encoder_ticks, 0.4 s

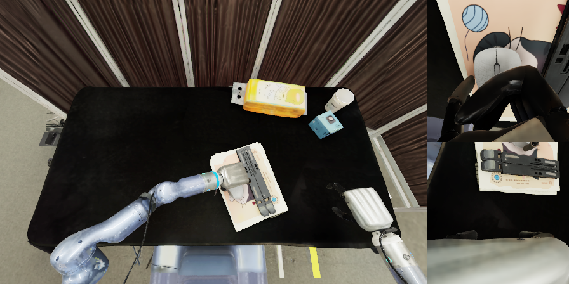R joints 32 -71 -39 -86 -68 101 0, 318 -400 141, 21 40 -89, 91 26 33, 62, tips -20 85 128, -34 135 142, -31 78 86, -48 80 77, -59 82 57. L joints -59 -123 -62 -50 63 -22 83, 368 -94 25, -35 -10 -93, 34 -94 -3, 66, tips 10 86 126, 27 144 142, 27 84 83, 38 88 64, 54 84 55. Camera 266 -18 749, 37 1 -93, 2 -100 0
2412,1235,1602,1071,1280,3200,2046,62,-20,85,128,-34,135,142,-31,78,86,-48,80,77,-59,82,57,1377,654,1339,1482,2766,1794,2989,66,10,86,126,27,144,142,27,84,83,38,88,64,54,84,55

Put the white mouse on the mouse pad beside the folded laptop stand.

2412,1235,1602,1071,1280,3200,2046,68,-20,86,128,-34,134,142,-31,78,86,-48,80,77,-59,82,57,1369,716,1405,1399,2786,1837,2872,81,11,84,128,27,147,142,27,84,83,38,88,64,54,84,55
